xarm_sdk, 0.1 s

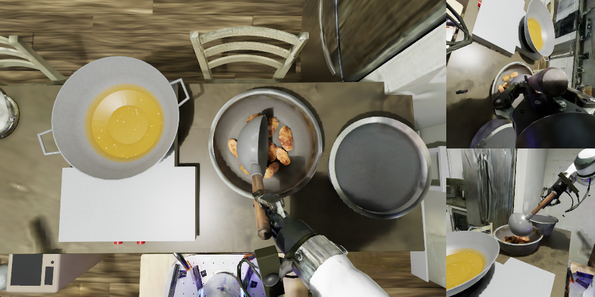R 391 -94 363, 50 45 -74, 76 19 62, 31. Camera 454 -13 1011, 10 1 -99, -1 -100 -1
arm.set_servo_cartesian([390.9, -94.4, 363.5, 139.9, -14.4, 115.9])
arm.set_gripper_position(300)

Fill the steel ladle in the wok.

arm.set_servo_cartesian([407.2, -101.6, 378.8, 135.0, -18.1, 119.2])
arm.set_gripper_position(2)
